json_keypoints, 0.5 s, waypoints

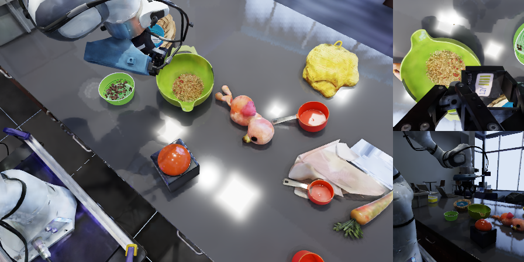R 441 -35 197, 16 3 -99, -35 94 -3, 46. Camera 172 -426 723, 34 29 -89, 63 -77 -1
{"arm": {"points": [422.1, -38.7, 315.0, 452.9, -65.6, 197.4, 429.8, -3.9, 195.7]}}

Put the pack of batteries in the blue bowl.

{"arm": {"points": [574.7, 124.6, 266.5, 584.5, 114.0, 146.7, 572.2, 137.1, 146.5]}}
